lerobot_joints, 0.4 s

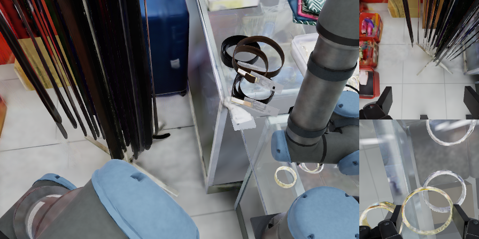R joints -101 -129 -151 10 90 -2, 268 -491 49, 0 0 -100, -17 -99 0, 65. L joints -44 -55 -112 -84 70 41, 377 370 608, 47 -2 -88, 0 -100 2, 88. Camera -152 -15 1032, 54 -9 -83, -16 -99 0
{"right_j1.pos": -101.1, "right_j2.pos": -128.6, "right_j3.pos": -150.9, "right_j4.pos": 9.5, "right_j5.pos": 90.0, "right_j6.pos": -1.9, "right_grip.pos": 74, "left_j1.pos": -44.2, "left_j2.pos": -54.6, "left_j3.pos": -111.6, "left_j4.pos": -84.3, "left_j5.pos": 69.8, "left_j6.pos": 41.2, "left_grip.pos": 100}

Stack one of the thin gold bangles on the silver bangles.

{"right_j1.pos": -106.2, "right_j2.pos": -130.6, "right_j3.pos": -146.5, "right_j4.pos": 7.2, "right_j5.pos": 90.1, "right_j6.pos": -7.0, "right_grip.pos": 64, "left_j1.pos": -44.2, "left_j2.pos": -54.6, "left_j3.pos": -111.6, "left_j4.pos": -84.3, "left_j5.pos": 69.8, "left_j6.pos": 41.2, "left_grip.pos": 100}
